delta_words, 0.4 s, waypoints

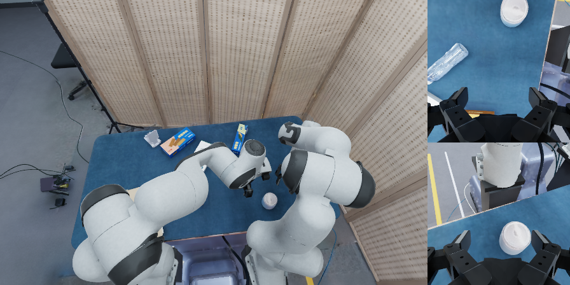R 350 1002 410, -29 69 -66, -94 -10 31, 85. L 128 925 389, -1 100 2, 19 3 -98, 85. Camera 1163, -1 83 56, 100 1 0

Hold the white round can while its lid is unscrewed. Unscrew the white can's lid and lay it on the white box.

R right 16 down 51 near 4 tipnear 13 cw 28 tipleft 9 L right 110 down 44 near 1 tipnear 2 ccw 3
